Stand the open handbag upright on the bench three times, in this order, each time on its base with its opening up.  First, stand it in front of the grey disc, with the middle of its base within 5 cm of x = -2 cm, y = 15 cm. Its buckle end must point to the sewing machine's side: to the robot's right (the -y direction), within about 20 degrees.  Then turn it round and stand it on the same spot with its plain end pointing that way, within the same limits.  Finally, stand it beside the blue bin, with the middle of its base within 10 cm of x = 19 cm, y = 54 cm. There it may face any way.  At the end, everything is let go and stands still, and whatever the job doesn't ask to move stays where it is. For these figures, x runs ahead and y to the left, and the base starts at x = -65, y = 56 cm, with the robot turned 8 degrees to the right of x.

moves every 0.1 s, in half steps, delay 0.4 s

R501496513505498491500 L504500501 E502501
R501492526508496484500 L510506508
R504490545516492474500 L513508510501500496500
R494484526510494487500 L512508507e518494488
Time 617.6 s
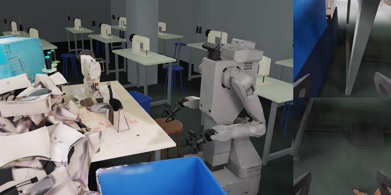C520 R536744784427562471464501593089e678726832 L562743660413534465462498593089e707732725 E500536

R503490537516490474500e311414804 L514508508e520492486
R506488556523486462493e261374832 L517508511501502496500
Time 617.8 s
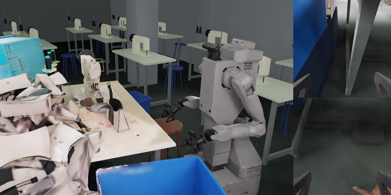C520 R537744785430566472463501593089e677726834 L562743660413534465462498593089e707732725 E500536

R510484573530484451493e225336843 L521510512502502494500
R513482589537480439493e194296844 L525510514504502495500
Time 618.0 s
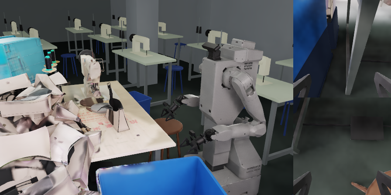C520 R535742787432568472463501593089e672727839 L563743660413535465462498592089e708732724 E500536

R518478603543478429500e168258841 L527512515504500495500
R518474619550476421500e142212835 L528514517502500494500
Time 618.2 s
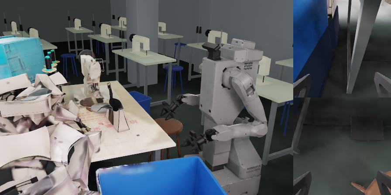C520 R535741788433569472462502593088e667726849 L564743660413535465462499592089e710731723 E500536

R521470633556474412500e121164822 L530516516503502493500e530484501
R522466648563472404495e102120804 L531510514503502493500e530486501
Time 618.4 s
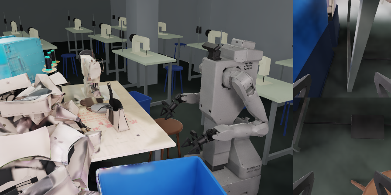C520 R534741789436571471461503592082e662723858 L566744661414536465462499593089e712731723 E500536

R520472641561474410495e118128776 L519508512e520498499
R524466649566472403500e111098750 L519504512e518500503
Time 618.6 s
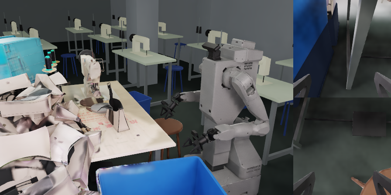C520 R535741790439574470460504591080e656720867 L568744662414538465462499593089e714729724 E500536

R523468640563474409500e131106721 L512504507
R515442643567468404500e115068694 L520512510501500496500e517500505
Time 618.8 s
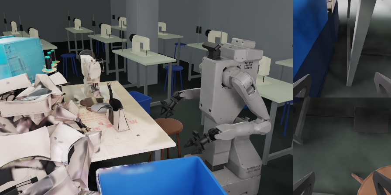C520 R535739792444577470458505590079e649715875 L571746663415540466462499593089e716727724 E500536

R512440629565470411500e142096665 L518508509502500494500e513506505
R503426624570474409500e124082628 L521510512502500494500e517490507
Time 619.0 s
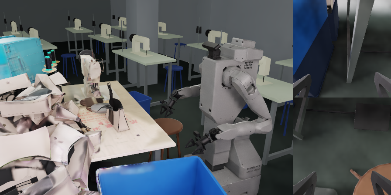C520 R535739794448580470456505589075e643709883 L573746664415541466463499593089e718725724 E500536

R504430607563474415500e147092603 L513506510e511476504
R503428591556470421500e169106579 L508500507e506462502
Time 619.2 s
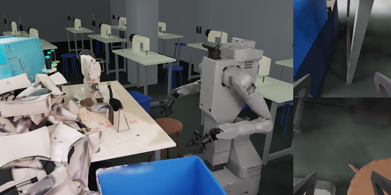C520 R535739798454584472454505589075e637702890 L574746664415540466463499593089e719724724 E500536

R486410568555470429493e170112549 L512504509503500497500
R489420549548468433493e191134528 L510504508
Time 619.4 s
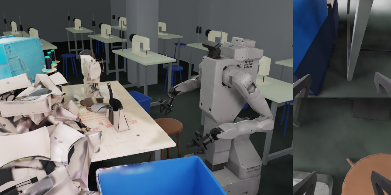C520 R535738802460588475453504588075e630694896 L576747664416542466463500593089e721722725 E500536

R474410528544468442500e194150503 L513498510
R474426522538466446500e219182489 L512496509
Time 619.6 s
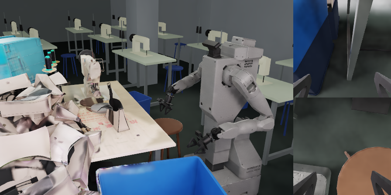C520 R536737807466591478452503588075e625684901 L576747665416542466463500593089e722720725 E500536

R475448510533470453500e245230478 L515498512502502494500
R478466496527472459500e272278469 L511498511
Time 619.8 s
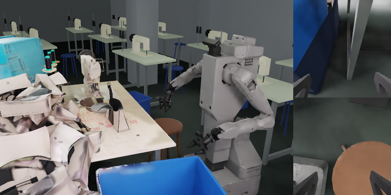C520 R536733811472594482450502587070e618672906 L577748665416543466462499593089e722716725 E500536

R472462495525472463500e284288459 L505502508
R459438490521470469500e295266448 L509504510
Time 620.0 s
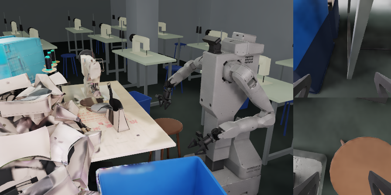C520 R535728814478596485448501585068e611659908 L578748665416543466462499593089e722711725 E500536

R445416492518470475500e305238433 L518504514e514494508
R423390500519470484500e323218420 L520504514501500496500e520502510
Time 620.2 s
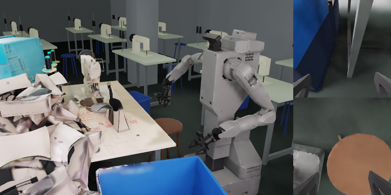C520 R534724816482598489445499584068e603647909 L579748665417544466462500593089e722707725 E500536

R412372515520466488494e342190409 L522514515502500494500
R421378525519472490494e367194407 L515516510
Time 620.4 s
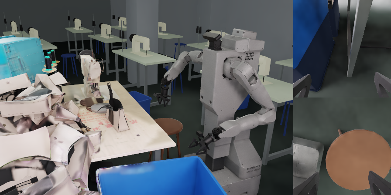C520 R535723816490599492442501581068e595639908 L579748665417545467462500593089e723705725 E500536

R413362530517468494500e393198405 L517510511e515500506
R420380535517474496500e413222404 L513504510e513508505
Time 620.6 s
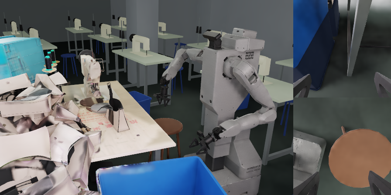C520 R535722812494600492437503578068e587632907 L581747666417545467463500593089e724704726 E500536

R421376538517472496500e436236404 L513510510501502496500
R429384539515476499500e451250406 L510512506
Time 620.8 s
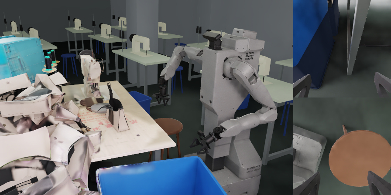C520 R533719811498600493433504574064e580624904 L582748666418546467463500593089e725703726 E500536

R419370537514466503500e468260406 L518514509
R415362536512456502500e483270405 L527514515504500495500
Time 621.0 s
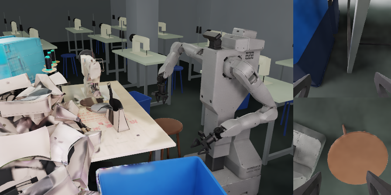C520 R531715810499600494429504571062e574614902 L583748667418546467463500593089e726703726 E500536

R413360535510446502500e494276399 L532514517505500493500
R427382532509456504500e499304403 L521512512
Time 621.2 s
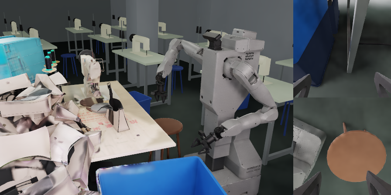C520 R529712811502600495427505568062e570606899 L584748667418547467463500593089e727703726 E500536

R428382530509450504500e506310395 L519512512
R432382527508444501495e511318388 L523512513501500496500
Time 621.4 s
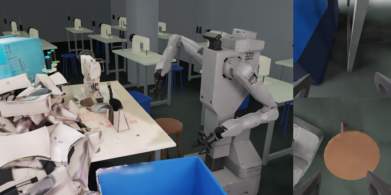C520 R526707811502600496423504564062e567595895 L585749668419548468463500593089e728702726 E500536

R432384525507440503495e516330386 L525512514502500494500
R444404521507450503500e517358397 L520512510
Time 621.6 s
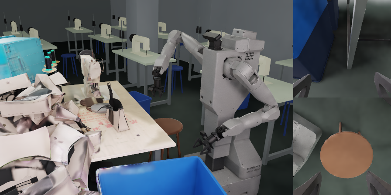C520 R522701812502600497418504557062e566585890 L588750669419550468463500593089e730701727 E500536

R450412519508454501500e517380406 L516510508
R457422517508458501500e518406421 L514508508501502496500
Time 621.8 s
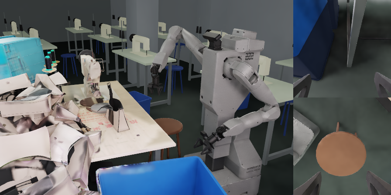C520 R518696813502600497413503549061e566575885 L589750670420551468463500593089e731700728 E500536

R460436514506464502500e518434443 L512508507
R469456509503476503500 L512508507e504500512
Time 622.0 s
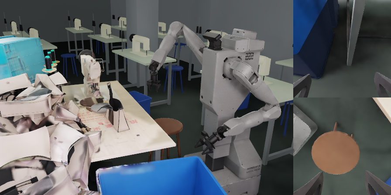C520 R514690813501600497408502540057e566565880 L591751671420551468463500593089e732699728 E500536

R479476505501486503500 L510508506e503500514
R489488506500490500500 L510508506
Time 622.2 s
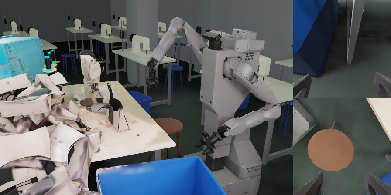C520 R511683814502600499404502528057e567556873 L592751671421552469463500593089e733698728 E500536

R492492505500492500500 L507508509
R490490503500492500500 L505506508503500497500
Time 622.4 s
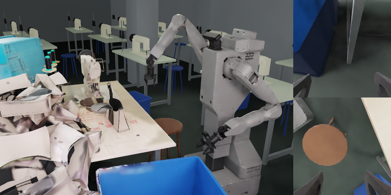C520 R507677815501600501401501516057e569550868 L593751671421552469464501593089e733697728 E500536

R489490502500492500500 L506506507
R488488504502492501500 L506506507
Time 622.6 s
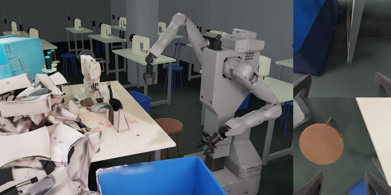C520 R505674815500600500401500512057e570548867 L594752671421553469464501593089e733697729 E500536

R490492503502492501500 L506506507
R493496502 L506508507
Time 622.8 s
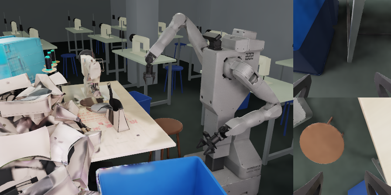C520 R505674815501600500400501510057e570548866 L594752671421553469464501593089e734697729 E500536

R496500500e504508506 L504506506
Re503510508 L504506506
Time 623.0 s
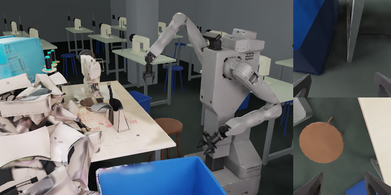C520 R505673816501600501400501507057e570547866 L594752671421554469464501593089e734697729 E500536

L504506506
L503506503
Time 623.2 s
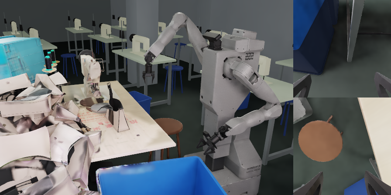C520 R504672816501600501400501505057e570546865 L595752672421554469464501593089e734697729 E500536

L501504503
hold
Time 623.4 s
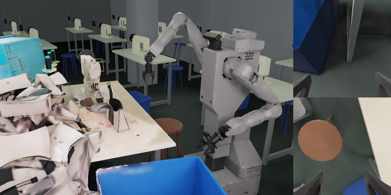C520 R504672816501600502400501505057e570546865 L595752672422554469464501593089e734696730 E500536

hold
hold
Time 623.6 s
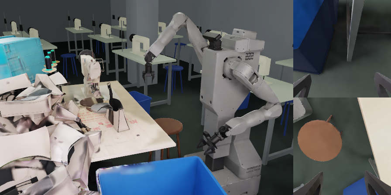C520 R504672816501600502400501504057e570547865 L595752672422554469464501593089e734696730 E500536

hold
E271558
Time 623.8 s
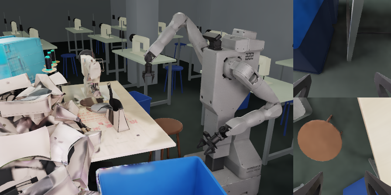C520 R504672816501600502400501504057e570547865 L595752672422554469464501593089e734696730 E500536

E271558
E308521
E381497
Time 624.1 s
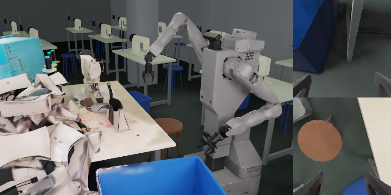C520 R504672816501600501400501504057e570547865 L595752672422554469464501593089e734696730 E498537

E452499
E494499
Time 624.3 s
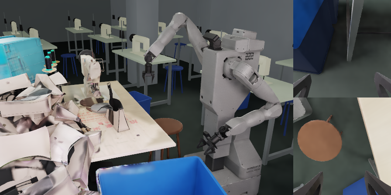C520 R504672816501600501400501504057e570547865 L595752672422554469464501593089e734696730 E486544

hold
hold
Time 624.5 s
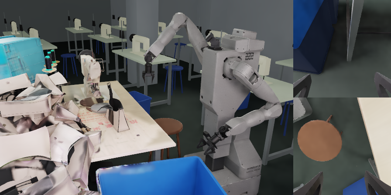C520 R504672816501600501400501504057e570547865 L595752672422554469464501593089e734696730 E462548

B505501505
B509503511
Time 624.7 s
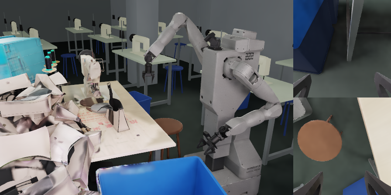C520 R504672816501600501400501504057e570547865 L595752672422554470464501593089e734696730 E454548

B514504515
B517506517
B518507518
B519507518
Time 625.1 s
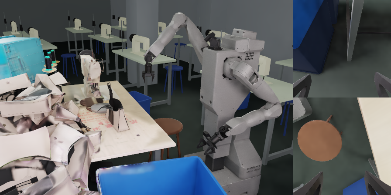C520 R503672816501600501400501504057e569547865 L595752672422554469464501593089e734696730 E454548

B519507518
B519507518
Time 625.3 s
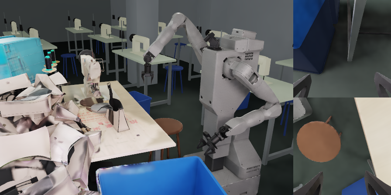C520 R501672813501600501400501503057e567547863 L595752670422554468463501593089e733696730 E454548

B518507517
B518507517
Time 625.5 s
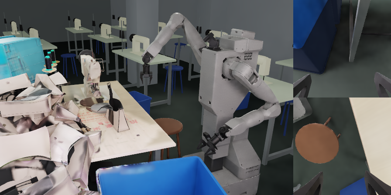C520 R498672808501600501400501501057e563547860 L595752668423554467461501592089e732696731 E454548

B518507517
B518507518
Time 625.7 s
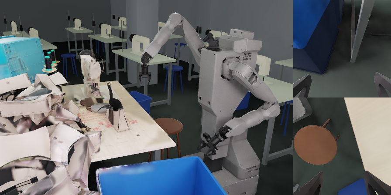C520 R495672804501600501400501499057e559547857 L595752665423554465459501591089e730696731 E454548

B519507518
B519507518
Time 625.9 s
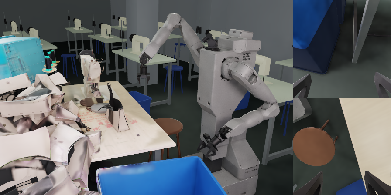C520 R493672800501600501400501497057e555547854 L595752663424554464457501590089e729696731 E454548

B519507518
B519507517
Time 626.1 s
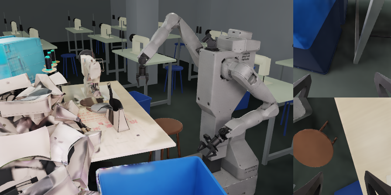C520 R490672795501600501400501495057e552547851 L594752660425554463456501590089e728696731 E454548

B518507517
B518507517
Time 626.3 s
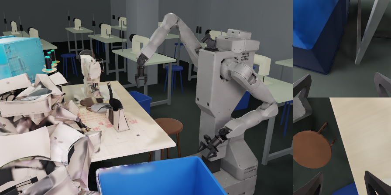C520 R488672791501600501400501493057e548547848 L594752658425554461454501589089e726696731 E454548

B518507517
B518507518
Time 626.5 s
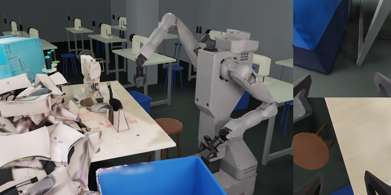C520 R485672786501600501400501491057e545547844 L594752655426554460452501588089e725696731 E454548

B519507518
B519507518
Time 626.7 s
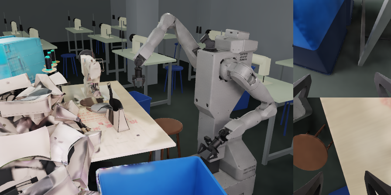C520 R483672782501600501401501490057e541547841 L594752653427554458451501587089e724696730 E454548

B519506518
B519506517
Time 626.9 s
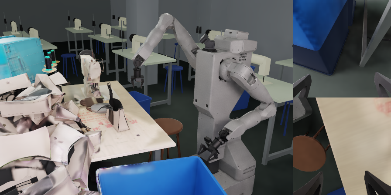C520 R481672777501600501401501488057e538547837 L595752650428554457449501586089e722696730 E454548

B519506517
B518507518
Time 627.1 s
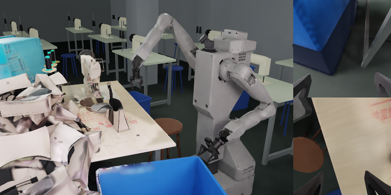C520 R479672773501600501401501486057e535547834 L595752648429554456448501585089e721696730 E454548

B518507518
B518507518
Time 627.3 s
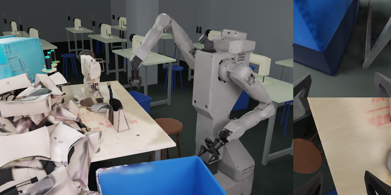C520 R476672768501600501401501484057e531547830 L595752645429554454446501584089e719696730 E454548

B519507518
B519507517
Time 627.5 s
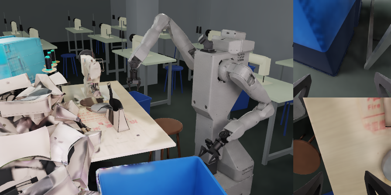C520 R474672764501600501402501482057e528547826 L595752643430554453445501583089e718696730 E454548

B519507517
B519507517
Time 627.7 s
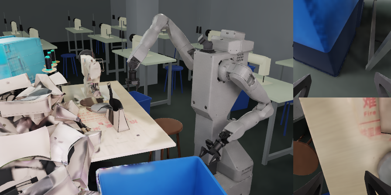C520 R472672759501600501402501480057e525547823 L595752641431554452443501582089e717696730 E454548

B519507518
B519507518
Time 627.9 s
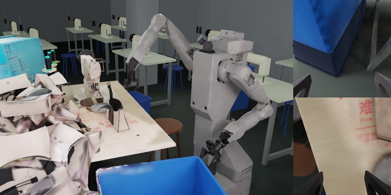C520 R471672754501600501402501479057e522547819 L596752638432554451441501581089e715696730 E454548

B519507518
B519506517
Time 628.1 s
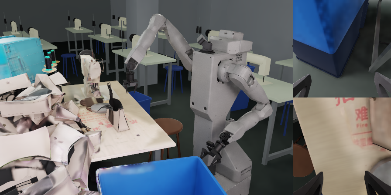C520 R469672749501600501403501477057e519547815 L596752636433554449440501580089e714696729 E454548

B518506517
B518506517
